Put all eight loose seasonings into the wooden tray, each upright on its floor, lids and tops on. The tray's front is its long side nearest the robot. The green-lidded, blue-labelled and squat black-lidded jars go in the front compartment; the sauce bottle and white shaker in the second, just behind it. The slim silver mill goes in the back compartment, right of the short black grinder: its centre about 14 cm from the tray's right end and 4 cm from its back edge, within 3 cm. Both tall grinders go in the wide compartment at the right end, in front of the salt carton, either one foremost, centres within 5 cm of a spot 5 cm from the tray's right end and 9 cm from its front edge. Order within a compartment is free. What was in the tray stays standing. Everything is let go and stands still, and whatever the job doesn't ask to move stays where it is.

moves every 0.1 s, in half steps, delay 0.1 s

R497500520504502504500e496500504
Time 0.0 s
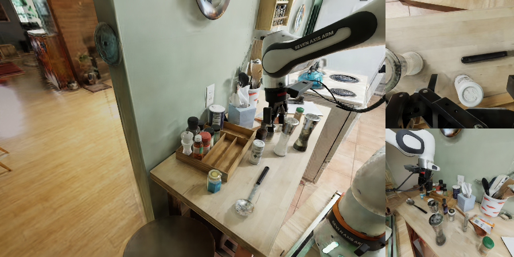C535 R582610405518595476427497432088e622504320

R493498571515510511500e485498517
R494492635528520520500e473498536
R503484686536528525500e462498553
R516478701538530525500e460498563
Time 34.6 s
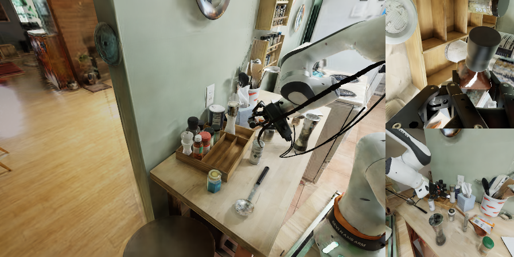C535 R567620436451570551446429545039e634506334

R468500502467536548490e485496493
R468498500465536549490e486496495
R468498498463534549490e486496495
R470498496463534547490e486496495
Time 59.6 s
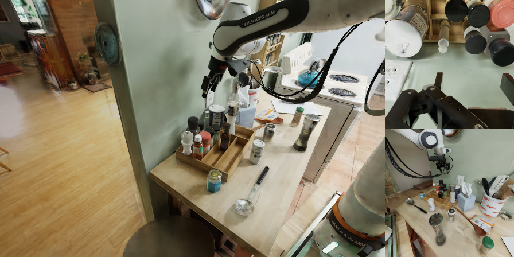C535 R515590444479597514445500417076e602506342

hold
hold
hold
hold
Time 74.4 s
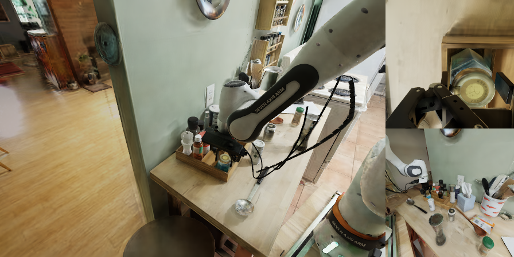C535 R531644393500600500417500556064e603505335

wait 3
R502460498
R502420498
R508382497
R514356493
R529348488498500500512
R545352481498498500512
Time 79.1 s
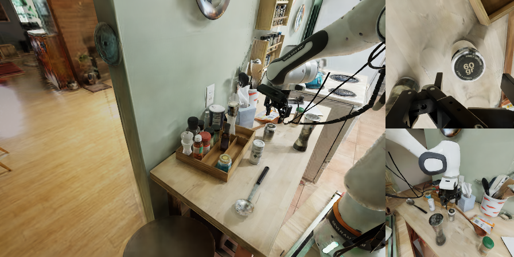C535 R600628452500600499458500591077e612507348

R504500502
R504498500
R502498498
hold
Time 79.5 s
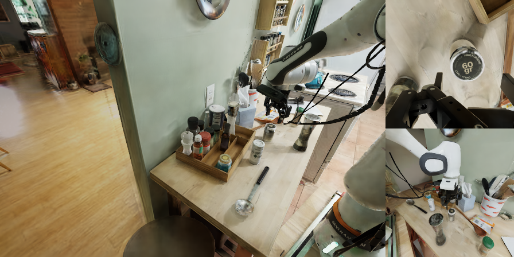C535 R600629453500600499459500591077e611507348

hold
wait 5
R498528498
R496556498
R496586498
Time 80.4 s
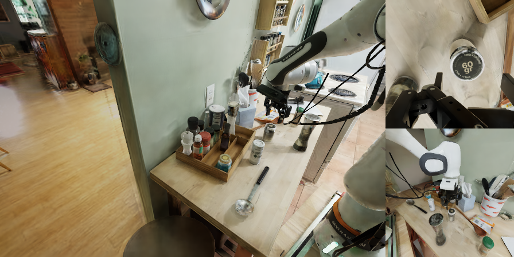C535 R600629453500600500458500591077e611507349

R496604498
R496590498
R496568500
R496540502
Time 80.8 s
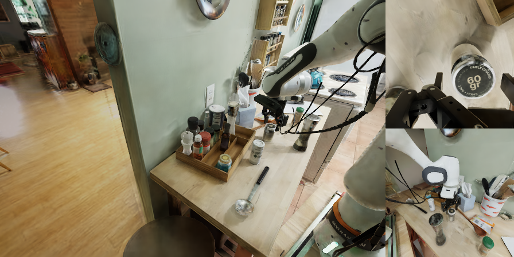C535 R600642453502600500459501591077e609509355

R496522502
R496510500500498504460
R496506500500498504460
R496506500500498504460
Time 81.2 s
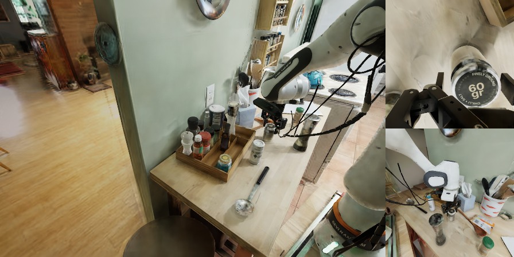C535 R600645453502600500459501591069e607510357

R496506498500498504460
R496506498500498504460
R496506498500498504460
R498506498500498502460
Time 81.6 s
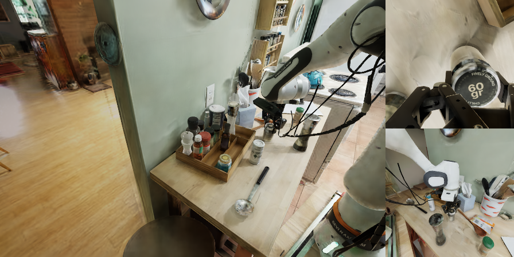C535 R600645453501600500459500591055e607510357

R500506498
R500506496
R500506496
R500506496
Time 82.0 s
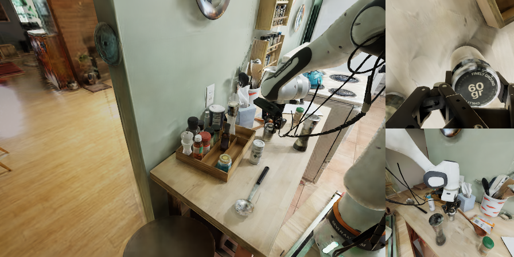C535 R600645453500600500458500591055e608510357

R496460494
R493416490
R474376476
R457346461
R463372465
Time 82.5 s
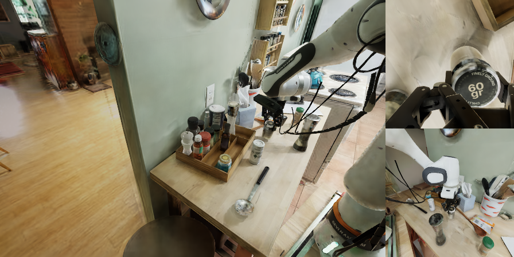C535 R598638452499600500457499590055e609509353

R478410472
R499452480498506496490
R509478485498506494490
R511486489498506494490
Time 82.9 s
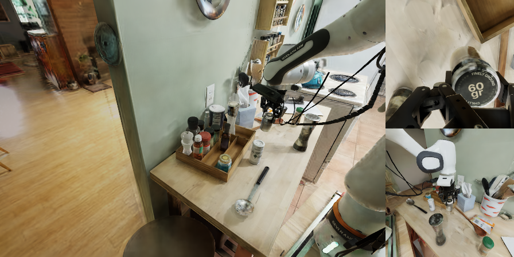C535 R593627449497600501456498590055e612506344

R512484493498506494490
R508482495498506496490
R504482498
R502486500
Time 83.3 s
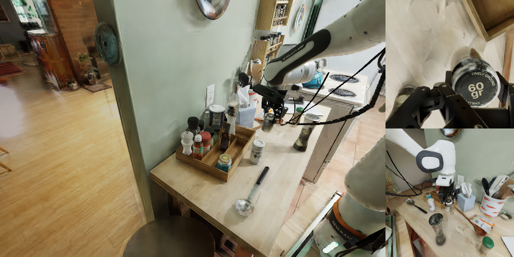C535 R594626448500600500458500591055e612506344

R500490502
R498496504
R498500504
R498504504
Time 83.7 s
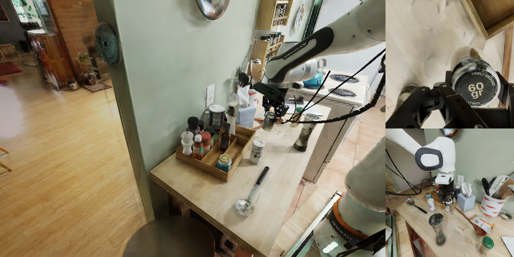C535 R594624448500600500459500591055e613505343

R498504502
R500504502
R500504502
R500504502
R500504502
R500504502
R500502504
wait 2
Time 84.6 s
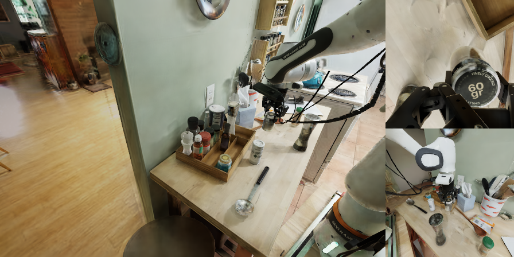C535 R594625448500600500459500591055e612505343

hold
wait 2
R417480466500480502490e498496476
R256436371498434504490e502488422
R266438372500438504490e503488424
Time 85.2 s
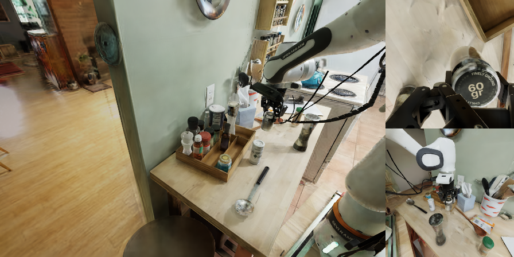C535 R585623446500600499451501587055e612505341

R332446394500454504490e509490431
R315428321502438502490e529490402
R337432299502432500490e539492399
R371446329502444500490e536494413
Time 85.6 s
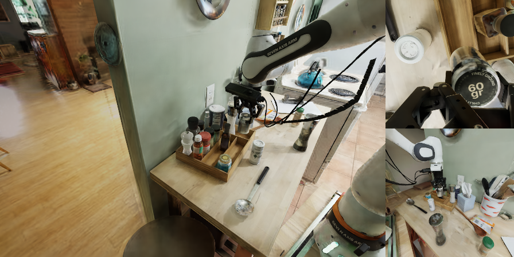C535 R553615428500600499429501570055e611504334

R436466388502466502490
R499488454500488502490
R521500488
R520506495
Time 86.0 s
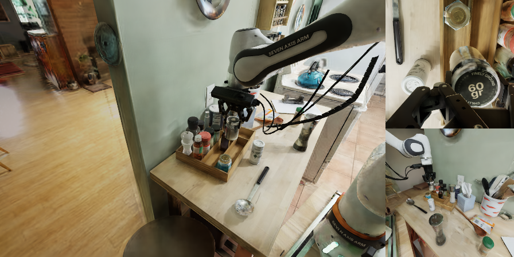C535 R539609411501600500417501556055e614504325

R514504495
R510502493
R504498494
R500496494
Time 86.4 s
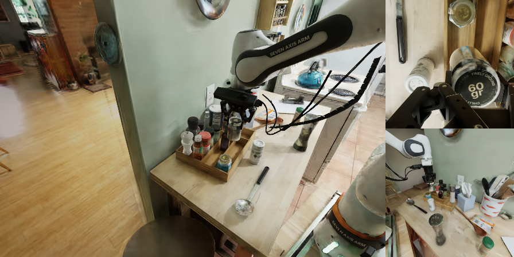C535 R541610411501600499417502556055e615504325

R498496496
R496498498
hold
R496502502
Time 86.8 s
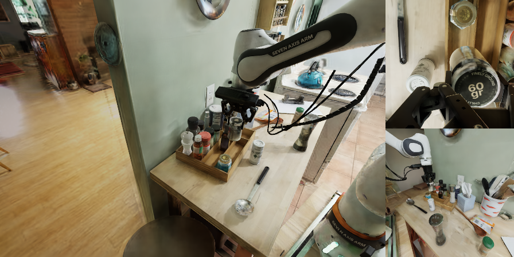C535 R542609410500600499416501555055e616504324

R496502502
R498502504
R498502504
R498502504
R498502502
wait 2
R498532502
R498562502
R498586502
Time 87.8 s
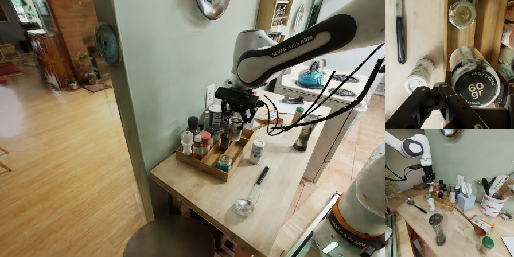C535 R541610410500600500416500555055e615504324

R498600500
R498602500
R498596500
R498568500
